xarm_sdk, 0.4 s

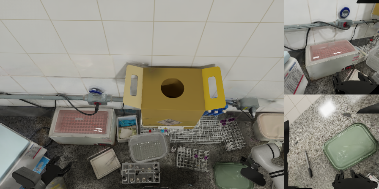R 268 -490 93, 1 -20 -98, 55 82 -16, 26. L 228 425 238, 75 -29 -60, -34 -94 3, 62. Camera 71 39 1200, 48 3 -88, 4 -100 -1
right.set_servo_cartesian([268.1, -490.3, 93.0, -170.7, 6.8, 147.0])
right.set_gripper_position(354)
left.set_servo_cartesian([228.0, 424.9, 237.7, 177.0, -53.2, -17.7])
left.set_gripper_position(850)

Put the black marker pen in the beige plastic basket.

right.set_servo_cartesian([247.9, -605.7, 58.9, -166.8, 2.5, 154.2])
right.set_gripper_position(371)
